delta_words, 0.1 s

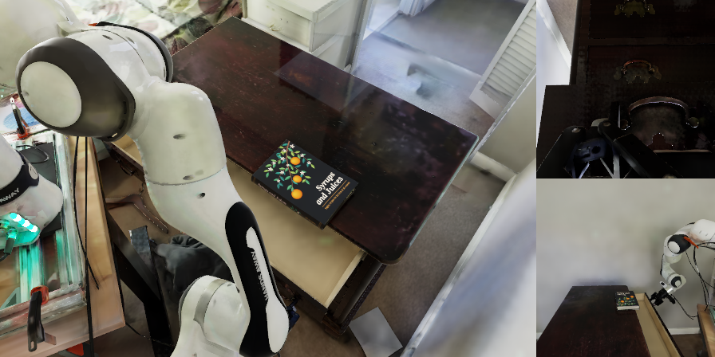R 32 867 266, 47 65 59, -78 -1 63, 72. Camera 771, 0 83 56, 100 0 0

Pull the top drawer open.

R left 17 up 2 near 20 tipright 1 close 40
